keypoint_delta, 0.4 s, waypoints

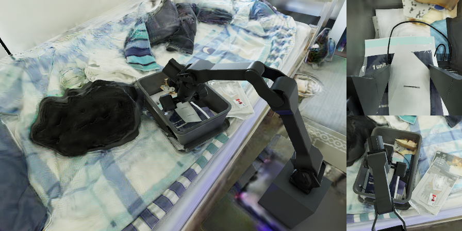R 4 660 628, -20 91 36, 89 2 45, 62. Camera 760, -3 76 65, 100 4 0

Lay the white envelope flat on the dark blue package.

R500502499505501503496501498
